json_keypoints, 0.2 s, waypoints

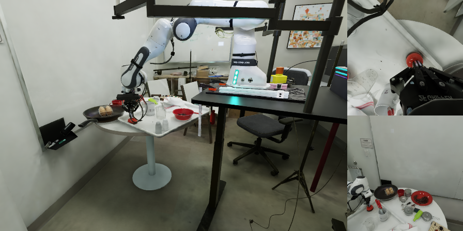R 654 216 61, -1 0 -100, 84 55 -1, 0. Camera -173 1008 473, 49 -80 -35, -86 -52 -1
{"arm": {"points": [655.1, 216.4, 181.2, 645.6, 210.4, 61.3, 662.5, 221.4, 61.1]}}

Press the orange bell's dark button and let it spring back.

{"arm": {"points": [653.5, 215.6, 195.5, 643.7, 209.4, 75.7, 660.6, 220.4, 75.4]}}
